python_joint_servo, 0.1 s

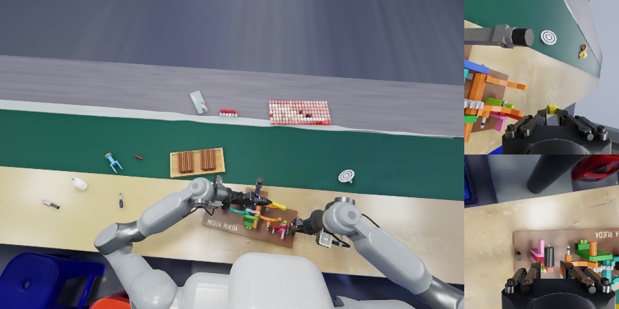R joints 60 5 -87 135 6 29 -78, 280 -200 205, 5 26 -97, 17 95 26, 33. L joints 21 -46 22 -114 -159 29 -41, 368 -98 244, 6 -92 -40, 13 -39 91, 18. Camera 69 37 1256, 44 2 -90, 8 -100 1
right.servo_j([1.045, 0.079, -1.523, 2.348, 0.098, 0.502, -1.360])
right.gripper.move(0.033)
left.servo_j([0.366, -0.800, 0.385, -1.996, -2.777, 0.502, -0.708])
left.gripper.move(0.018)

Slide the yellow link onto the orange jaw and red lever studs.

right.gripper.move(0.034)
left.servo_j([0.306, -0.613, 0.431, -2.082, -2.813, 0.558, -0.702])
left.gripper.move(0.000)
